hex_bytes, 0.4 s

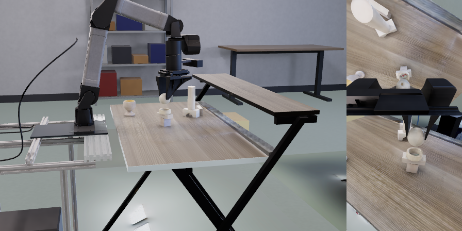R -32 270 1421, 2 100 0, 57 -1 -82, 38. Camera 382, 0 24 97, 100 0 0

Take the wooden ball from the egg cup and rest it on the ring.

7F88008048008008008CA
